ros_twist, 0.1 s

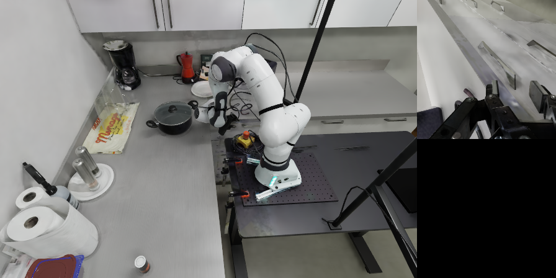R 75 -484 0, -81 -26 -52, 48 21 -85, 39. Camera 347 608 983, -5 -70 -72, -100 7 0

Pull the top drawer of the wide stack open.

twist: {linear: {x: -0.088, y: -0.011, z: -0.090}, angular: {x: -0.06, y: 0.00, z: 0.19}}
gripper: {position: 0.040}
